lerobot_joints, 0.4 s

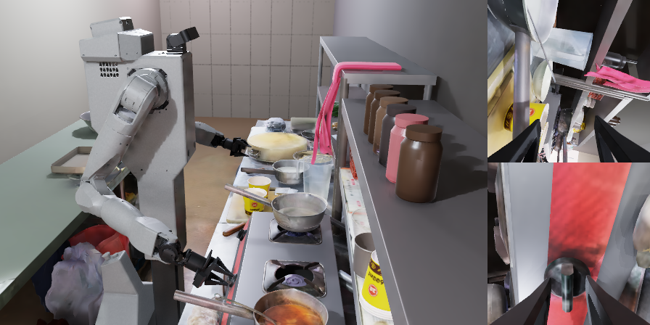R joints 31 -4 -36 105 -97 -36 -13, 350 -515 91, 89 -1 -46, -46 -12 -88, 33. L joints -50 40 29 -93 130 50 21, 329 544 176, 87 -49 -12, 20 12 97, 49. Camera 522 -1758 953, -9 94 -34, 100 9 0
{"right_j1.pos": 30.7, "right_j2.pos": -4.2, "right_j3.pos": -36.4, "right_j4.pos": 105.2, "right_j5.pos": -97.0, "right_j6.pos": -35.6, "right_j7.pos": -12.7, "right_grip.pos": 36, "left_j1.pos": -50.0, "left_j2.pos": 39.7, "left_j3.pos": 28.8, "left_j4.pos": -92.8, "left_j5.pos": 129.9, "left_j6.pos": 49.5, "left_j7.pos": 21.5, "left_grip.pos": 55}

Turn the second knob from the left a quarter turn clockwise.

{"right_j1.pos": 33.1, "right_j2.pos": -3.4, "right_j3.pos": -37.7, "right_j4.pos": 108.0, "right_j5.pos": -98.4, "right_j6.pos": -36.4, "right_j7.pos": -13.1, "right_grip.pos": 38, "left_j1.pos": -49.6, "left_j2.pos": 39.8, "left_j3.pos": 28.7, "left_j4.pos": -92.7, "left_j5.pos": 129.9, "left_j6.pos": 49.4, "left_j7.pos": 21.5, "left_grip.pos": 56}
